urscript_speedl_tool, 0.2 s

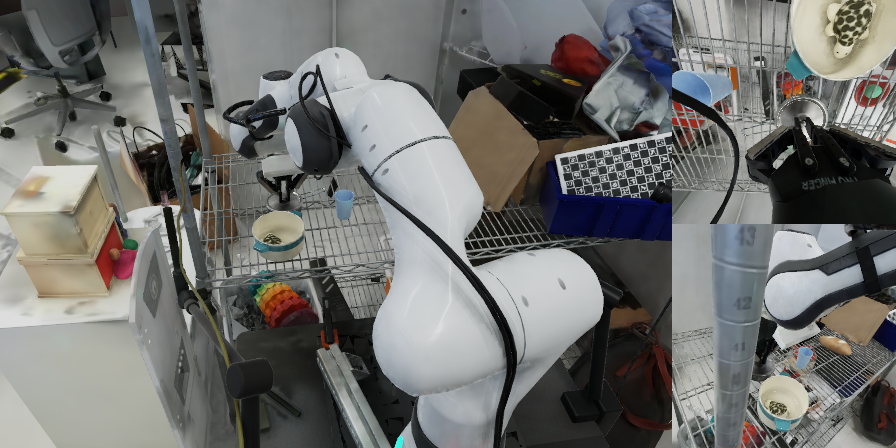R -133 812 1075, -3 100 7, -96 -1 -27, 16. Camera 858, 0 64 76, 100 0 0

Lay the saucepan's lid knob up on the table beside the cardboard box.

speedl(in_tool([-0.003, 0.001, -0.048, -0.02, 0.02, 0.00]), a=5)
rq_move(255)
